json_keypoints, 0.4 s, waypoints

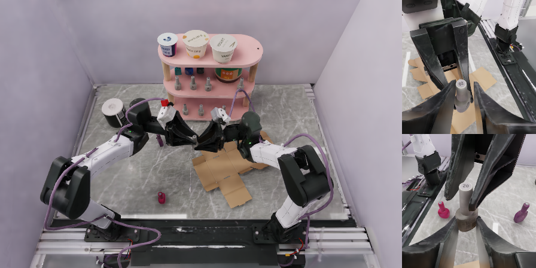R 253 -2 224, -21 98 4, 98 21 -2, 25. L 250 8 269, -20 -98 0, -98 20 3, 25. Camera -187 -25 966, 54 1 -84, 1 -100 0
{"right": {"points": [278.4, -119.3, 218.9, 231.0, -6.9, 224.8, 275.2, 2.7, 223.8]}, "left": {"points": [274.5, 125.5, 268.9, 227.9, 12.6, 269.3, 272.3, 3.4, 267.8]}}

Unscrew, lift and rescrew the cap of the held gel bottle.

{"right": {"points": [278.2, -119.3, 218.9, 243.3, -4.2, 224.5, 262.9, 0.0, 224.1]}, "left": {"points": [276.3, 125.1, 268.8, 229.6, 12.2, 269.3, 274.4, 3.0, 268.0]}}
